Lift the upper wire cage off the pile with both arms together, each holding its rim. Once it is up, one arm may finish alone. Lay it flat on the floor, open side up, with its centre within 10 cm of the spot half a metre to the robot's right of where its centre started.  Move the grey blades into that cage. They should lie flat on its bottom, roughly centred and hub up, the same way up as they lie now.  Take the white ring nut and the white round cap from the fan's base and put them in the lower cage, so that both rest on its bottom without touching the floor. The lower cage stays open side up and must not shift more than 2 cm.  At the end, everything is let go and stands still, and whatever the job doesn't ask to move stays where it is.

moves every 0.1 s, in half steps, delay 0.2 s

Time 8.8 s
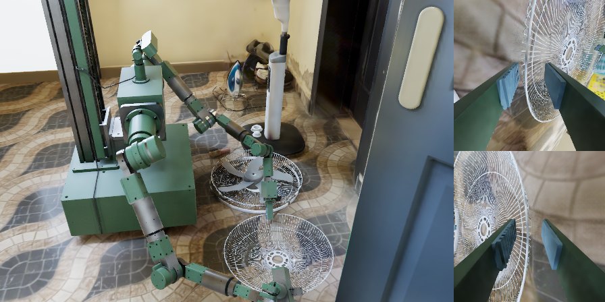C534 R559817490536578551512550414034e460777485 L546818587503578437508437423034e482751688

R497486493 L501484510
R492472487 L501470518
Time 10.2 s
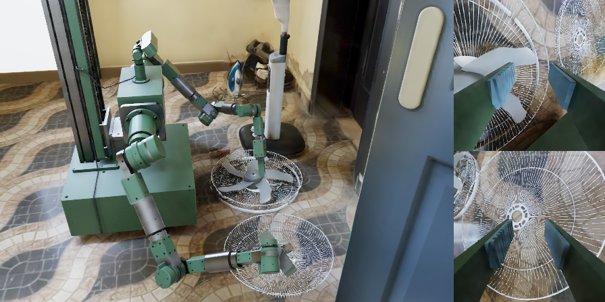C534 R551797513526582552554532422041e461777486 L540792630510587452484454413044e483760724

R491494604491474491505 L488492624512510490507e471516577
R491496604491474491507 L488494624512510490508e467514572
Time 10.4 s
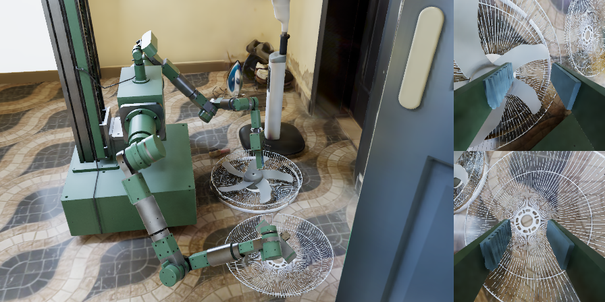C534 R550796527523583551566525429048e464779490 L538790647512589455477459412052e481761736

R490496606493474491506 L486496621509510491507
R491496604493474491507 L490498622509510491509
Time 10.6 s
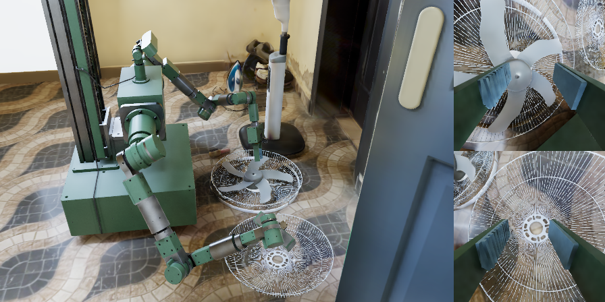C534 R549795538521584551573521435053e466781494 L537789660513590459472463411058e478762745

R491498604492474489505 L492500622509510491507
R492498606492474489507 L492502624507510491508
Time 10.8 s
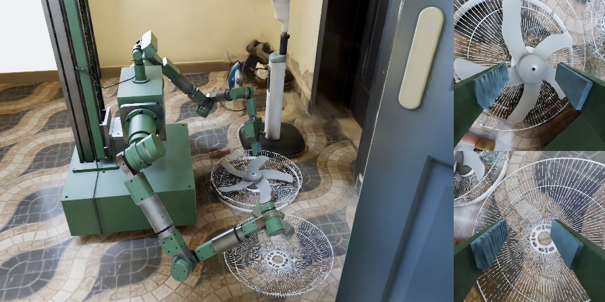C534 R548795547519584551578518440057e469781498 L536788669515591460468466411063e476762751

R493500604493474491506 L494504624509510493506
R492500606493474491506 L494504624509512493507e450490576
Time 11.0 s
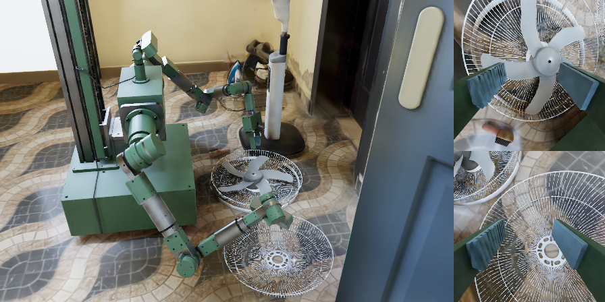C534 R547795561517585549586512450064e473783504 L535788685516591463462471412071e471761763

R490500606493472491500 L494504624507512491505e445492573
R491500604493472491505 L494508620507512491505
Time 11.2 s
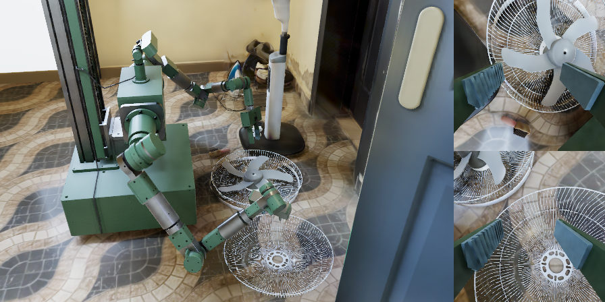C534 R546795572515586548591507458069e476783509 L535788699517592465457475413077e466759772

R492502608492472489500 L496510625509512491500
R492502608492470489500 L498512625509512493500
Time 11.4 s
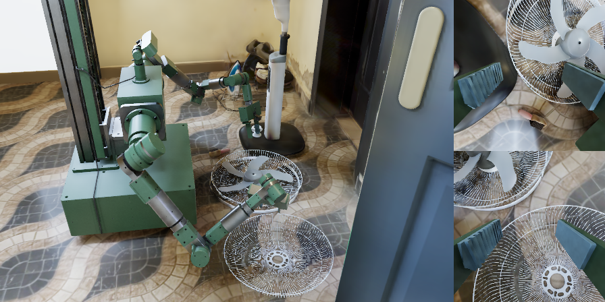C534 R545795583513587548595503468073e480783516 L534789712519592467451479415081e461758780

R493504604494470489500 L500512621509514493500
R493506604492468489500 L502514624509514491500
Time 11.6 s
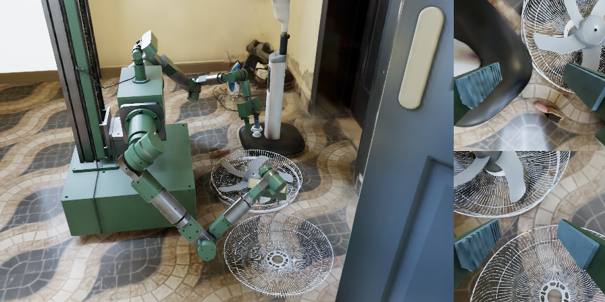C534 R544796594512588546598498478075e483782522 L534790725520593469446484417083e455755787

R493506604492466489500 L503518620509516491500
R493508604492460487500 L504522622511518492500e456482536
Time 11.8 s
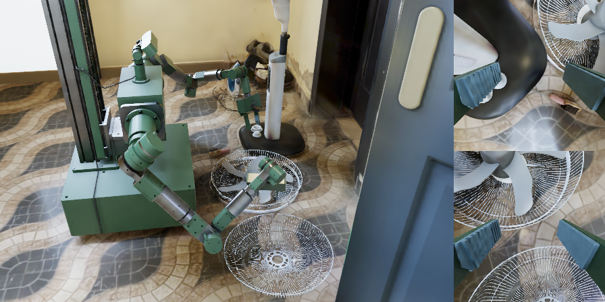C534 R544797605510589545599494490075e487781529 L534791738521593470441488420083e449752794

R493512600490458484500 L507524620511520492500e461484529
R495512586490460486500 L507526604509518493500
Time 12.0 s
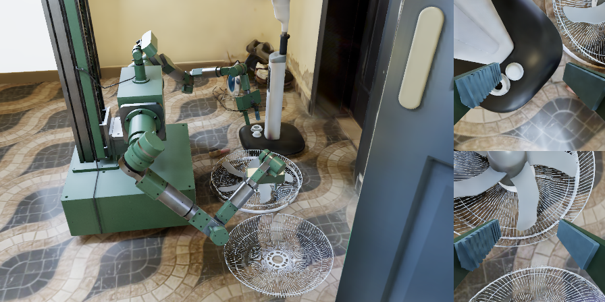C534 R543798616508590543599489504075e491779536 L535793751522593472435493424083e445750798

R497512572492464489500 L507526590507514493500
R497510548493476491500 L505522559505508497500
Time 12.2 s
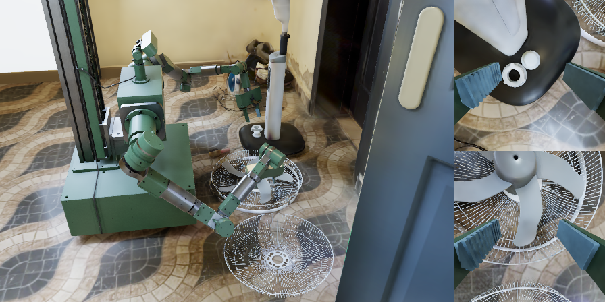C534 R542799626506591541597484521075e494777542 L536795763523594474429498430083e441748801

R497508532495484493500 L505516537502502498500
R500504514498492498500 L504506517
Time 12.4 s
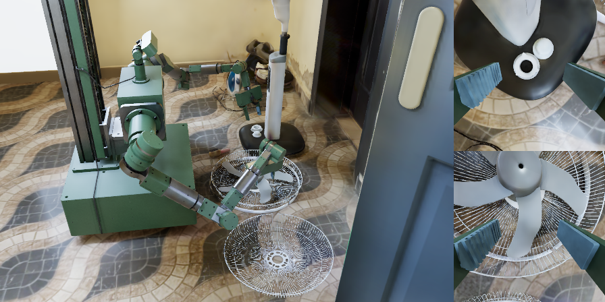C534 R542801633505592539593481532075e496774546 L537798771524594475426501433083e439747803

L499502504
hold
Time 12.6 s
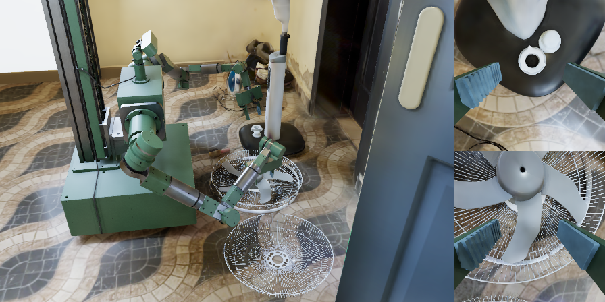C534 R542801635505593538591480537075e497774548 L537799774524594475425502434083e439746803

hold
hold
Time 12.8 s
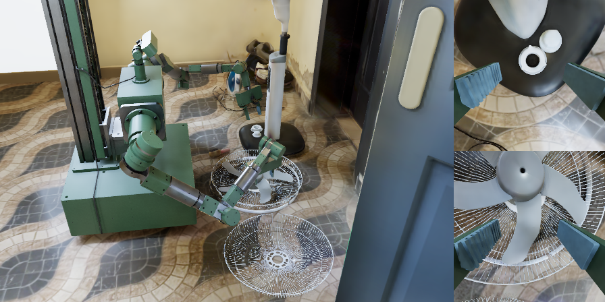C534 R542801636505593538591480537075e497773548 L537799774524594475425502434083e438746803

hold
R499510506
R498520512
R499538522
R498554530500498500500
